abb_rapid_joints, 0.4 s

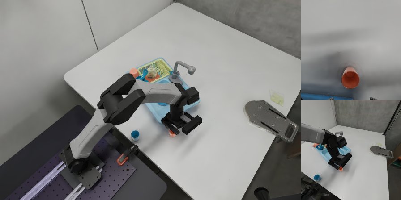R joints -20 135 99 -52 16 79, 411 -155 107, -7 -26 -96, -99 17 3, 62. Camera 65 -321 897, 40 36 -84, 66 -75 0
MoveAbsJ [-20.1,135.2,99.1,-52.1,15.7,79.0], vmax, fine, tool0;
g_MoveTo 62.2;

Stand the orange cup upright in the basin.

MoveAbsJ [-19.9,135.3,97.8,-49.9,17.6,80.0], vmax, fine, tool0;
g_MoveTo 62.0;
